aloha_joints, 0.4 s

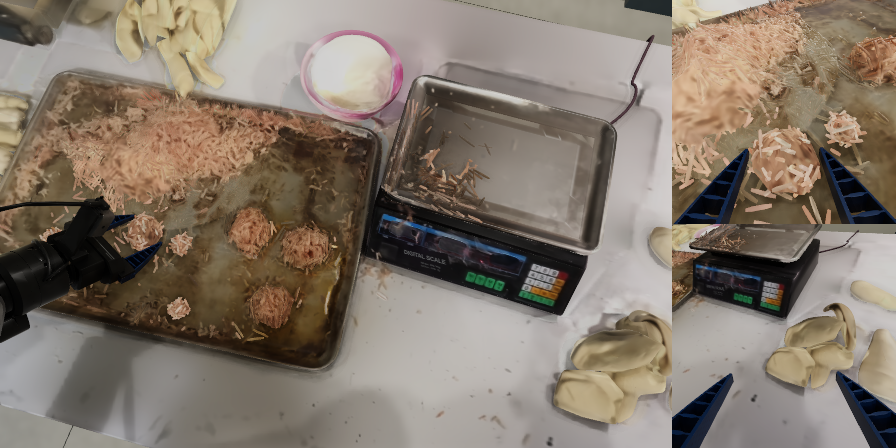R joints 51 -44 -70 -130 63 -66 52, 239 -408 142, 74 33 -58, 37 -93 -5, 101. L joints 14 47 28 -112 -94 -61 -51, 382 379 12, 71 -38 -60, -47 -88 0, 68. Camera 204 -11 820, 32 8 -94, 25 -97 0
[0.236, 0.829, 0.495, -1.955, -1.643, -1.066, -0.885, 0.68, 0.885, -0.771, -1.224, -2.268, 1.101, -1.146, 0.912, 1.00]

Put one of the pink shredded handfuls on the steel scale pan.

[0.236, 0.829, 0.495, -1.955, -1.643, -1.066, -0.886, 0.59, 0.885, -0.771, -1.224, -2.268, 1.101, -1.146, 0.912, 1.00]
